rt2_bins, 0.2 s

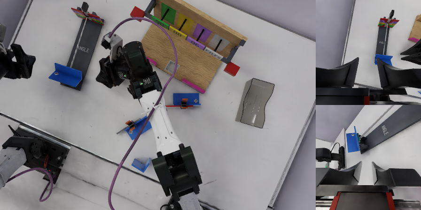R 331 188 70, -16 89 -43, 77 -16 -62, 33. L 286 389 197, 74 15 -65, 20 -98 0, 62. Camera 288 -41 865, 3 1 -100, 39 -92 0

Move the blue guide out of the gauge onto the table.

0 129 135 125 140 134 130 164 128 128 128 128 128 128 85
